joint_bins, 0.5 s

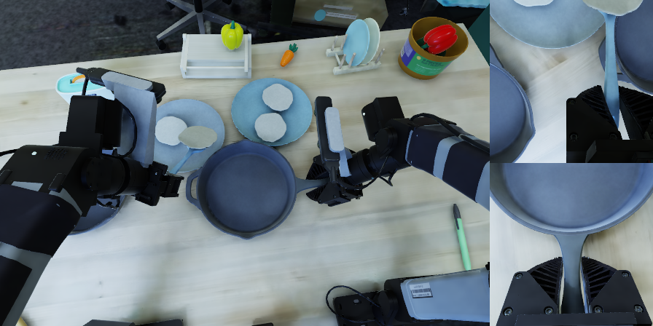R joints -3 91 48 -45 -38 -84, 259 -143 34, 6 62 -79, 99 -12 -2, 21. L joints -11 76 59 -52 14 15, 283 147 115, 28 -30 -91, -50 -86 13, 16. Camera 58 25 655, 41 -5 -91, -13 -99 0

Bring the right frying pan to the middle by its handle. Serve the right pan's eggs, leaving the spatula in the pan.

125 133 124 133 124 125 0 123 147 140 118 121 124 0
